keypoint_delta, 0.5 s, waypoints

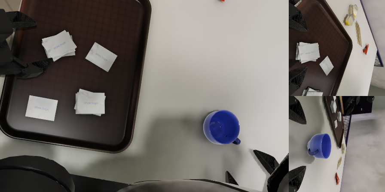R 502 828 -11, -54 18 82, 84 0 55, 92. L 19 814 245, 74 57 35, 43 0 -90, 80. Camera 875, 29 94 16, 96 -29 0

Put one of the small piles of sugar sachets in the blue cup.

R483503531501500502502499501 L522515505500499503505499495
